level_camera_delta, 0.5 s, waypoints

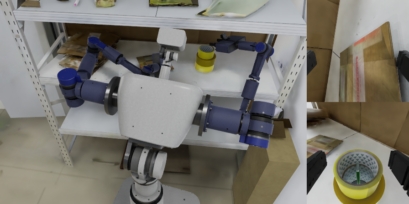R 353 774 1319, -61 32 73, 77 0 64, 59. L 79 917 1305, 39 45 80, 12 84 -53, 77. Base. Camera 981, 0 69 73, 100 0 0

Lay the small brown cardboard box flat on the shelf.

R500500500500500500501 L507487469497500500505 B500500500
